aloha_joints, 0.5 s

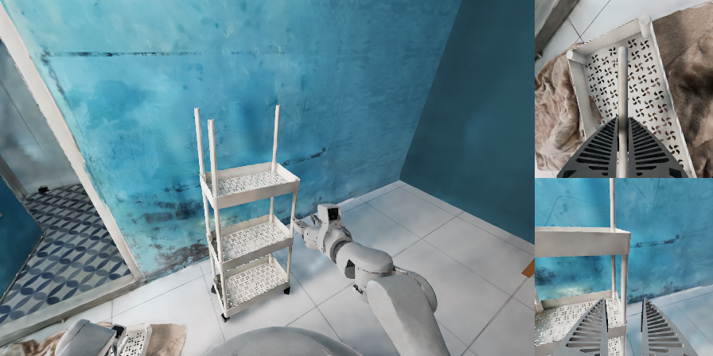R joints -64 -2 -10 -132 3 -51 1, 591 -100 487, 89 22 -39, 21 -98 -5, 59. L joints 60 31 2 -81 -3 65 -6, 296 551 101, 10 36 -93, -12 -92 -37, 14. Base. Camera 39 26 989, 86 -1 -52, -2 -100 -2
[1.044, 0.543, 0.041, -1.415, -0.056, 1.141, -0.097, 0.12, -1.109, -0.039, -0.172, -2.303, 0.051, -0.896, 0.015, 0.49, 0.000, 0.000, 0.000]

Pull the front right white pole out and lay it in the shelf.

[0.803, 0.472, 0.158, -0.976, -0.020, 1.006, -0.085, 0.00, -1.109, -0.039, -0.172, -2.303, 0.051, -0.896, 0.015, 0.50, 0.000, 0.000, 0.000]
